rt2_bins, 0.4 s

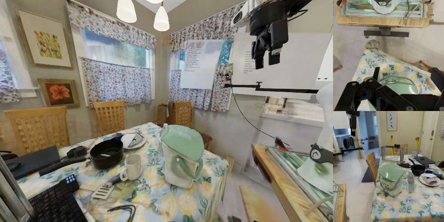R 299 66 547, -23 -1 -97, -2 100 -1, 88. Camera 460 522 483, 38 -89 -27, -91 -40 3

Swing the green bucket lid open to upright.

0 147 132 101 130 96 131 0
